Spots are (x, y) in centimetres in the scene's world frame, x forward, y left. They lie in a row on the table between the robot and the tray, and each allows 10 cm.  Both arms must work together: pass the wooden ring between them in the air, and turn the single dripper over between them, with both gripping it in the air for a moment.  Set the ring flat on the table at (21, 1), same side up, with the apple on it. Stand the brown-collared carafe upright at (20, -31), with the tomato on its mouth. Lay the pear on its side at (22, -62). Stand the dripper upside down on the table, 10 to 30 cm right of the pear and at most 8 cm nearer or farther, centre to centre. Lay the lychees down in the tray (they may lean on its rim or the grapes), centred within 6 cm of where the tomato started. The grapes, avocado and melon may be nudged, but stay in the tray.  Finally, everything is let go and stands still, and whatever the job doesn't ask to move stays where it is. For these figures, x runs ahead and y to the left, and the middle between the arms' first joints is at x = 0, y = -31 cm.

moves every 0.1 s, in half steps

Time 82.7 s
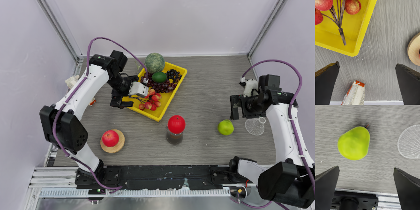C560 R590678333495592540599500513083 L459672353530595503486508401083

L509476495504502492500
L509476497504502492500
L508478497504502492500
L508480497504502494500
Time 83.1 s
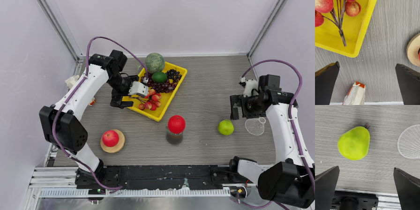C560 R590678333495592540599500513083 L460671353532595503485508401083

L504484499
L502492499
hold
L500504500
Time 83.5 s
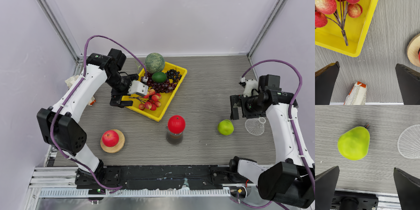C560 R590678333495592540599500513083 L460668352534594504485510402083

L498504501
L498504501
L498504501
L500504500
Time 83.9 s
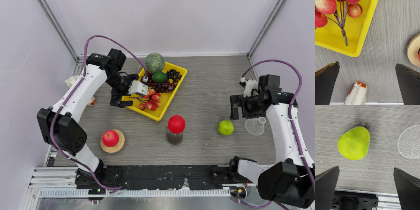C560 R590678333495592540599500513083 L460668352534594504485510402083

L500504500
L498504501
L498504501
L498504501
